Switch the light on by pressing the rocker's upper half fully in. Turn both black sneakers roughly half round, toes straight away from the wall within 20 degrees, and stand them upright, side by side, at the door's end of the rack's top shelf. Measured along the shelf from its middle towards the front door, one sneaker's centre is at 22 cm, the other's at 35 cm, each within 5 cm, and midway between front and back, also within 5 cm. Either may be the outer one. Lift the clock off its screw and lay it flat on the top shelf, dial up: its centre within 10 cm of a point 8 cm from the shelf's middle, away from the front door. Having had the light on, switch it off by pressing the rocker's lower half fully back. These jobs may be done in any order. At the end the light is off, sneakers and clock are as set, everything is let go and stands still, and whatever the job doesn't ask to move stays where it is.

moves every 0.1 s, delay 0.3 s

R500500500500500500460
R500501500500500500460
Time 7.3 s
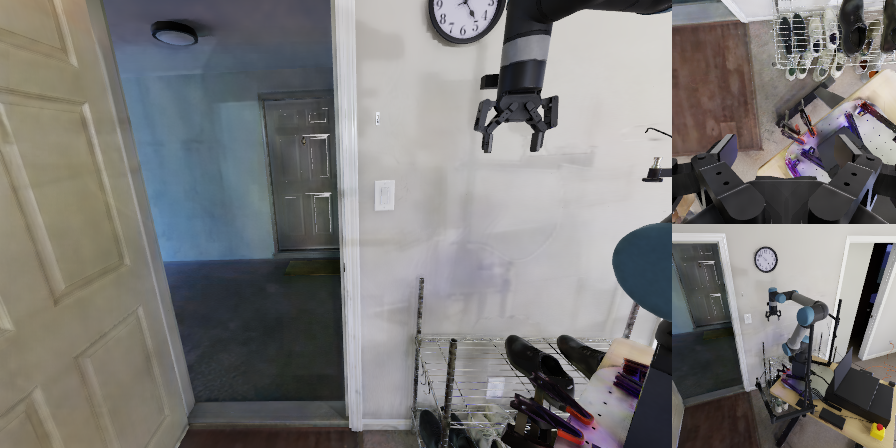C516 R589509393499600499599501488085

R500501500500500500461
R500501500500500500477
R500501499500500500493
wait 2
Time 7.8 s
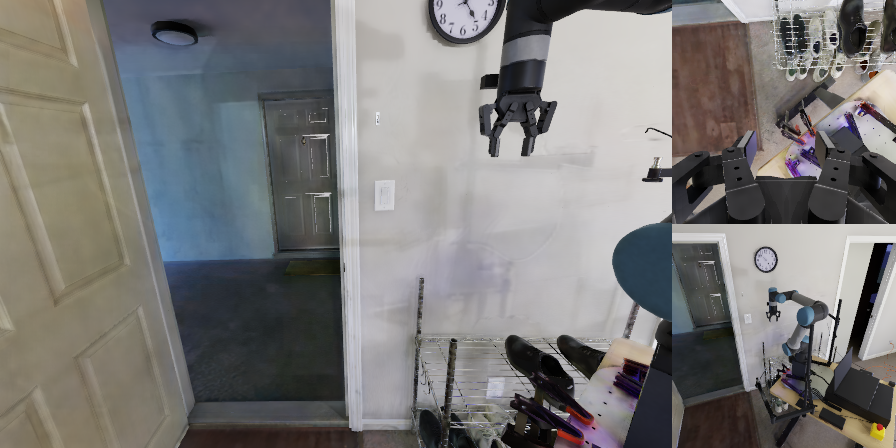C516 R589509393499600499599501488045

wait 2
R500501502
R501503507499503500500
R502507516499508500500
R504511526499513500500
R505515535499516500500
R508519542498520500500
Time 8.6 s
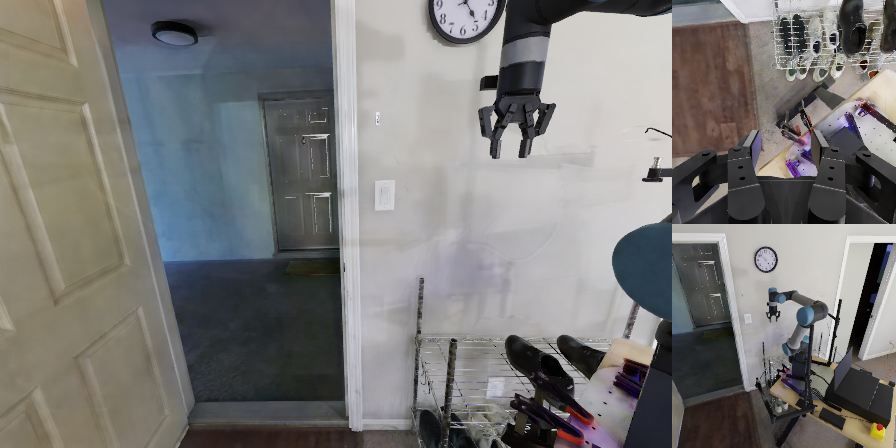C516 R590510395499600499599501485045

R511524549497523499500
R515530555497527499500
R519536559497529499500
R524542562497532499500
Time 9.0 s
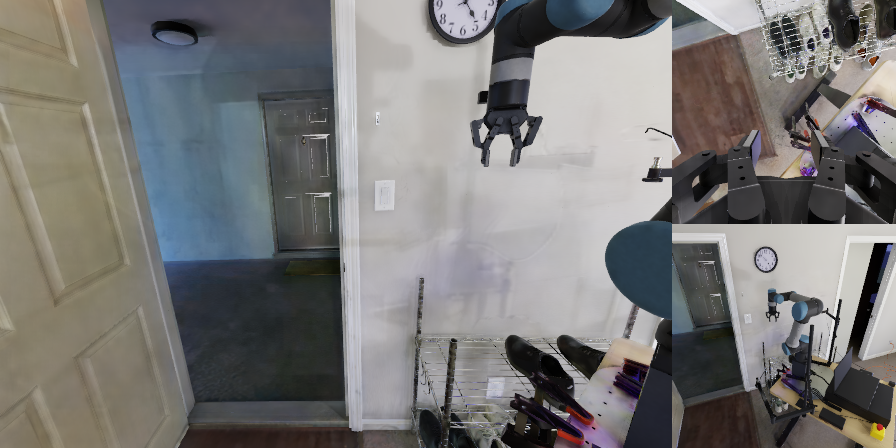C516 R592517408499600497592500462045

R529549564496534499500
R535556564496537499500
R540563562496539499500
R545570559495540498500
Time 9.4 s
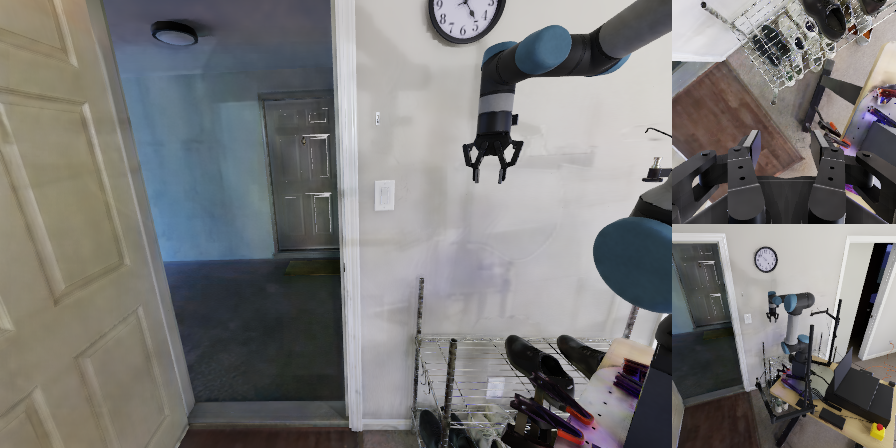C516 R601531430499600493571496430045

R549577554495541498500
R552582548494541497500
R555588541495542497500
R557592533494542497500
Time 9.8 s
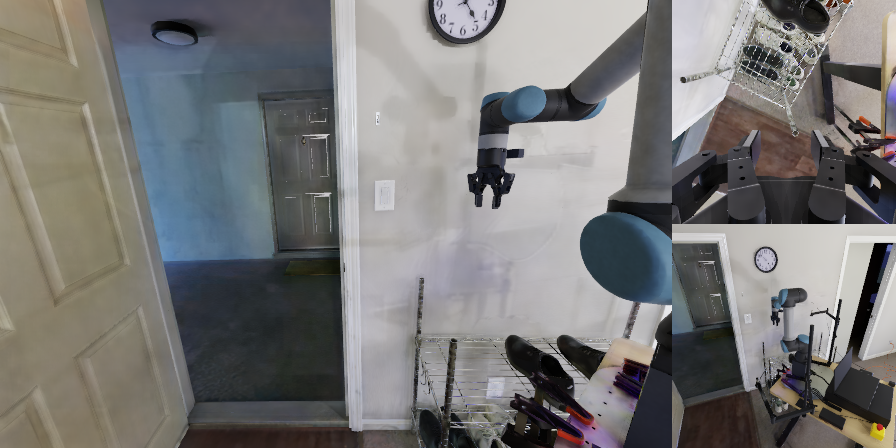C516 R616556451496599489530490405045

R558596524494542497500
R557597515494542497500
R555598507494541497500
R553597498494540497500
